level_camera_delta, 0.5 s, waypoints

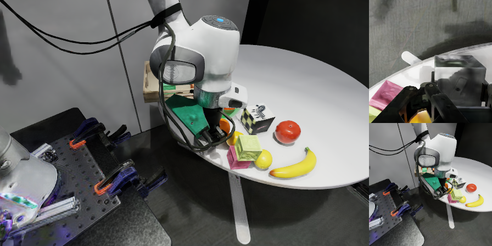R 67 449 366, 1 100 -1, -53 1 85, 51. Camera 493, 0 71 70, 100 0 0

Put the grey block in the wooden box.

R475431568499511502460
